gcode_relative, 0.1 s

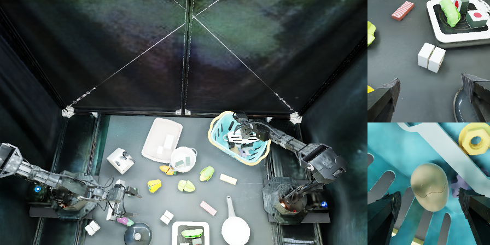R 236 -254 58, -3 16 -99, 13 -98 -17, 54. L -53 174 131, -15 -90 -42, -99 12 8, 60. Camera -224 22 1237, 44 -2 -90, 2 -100 3

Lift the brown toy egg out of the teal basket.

T1 G91 G1 X0.1 Y0.1 Z-2.4 A0.0 B0.0 C0.0 S54.0
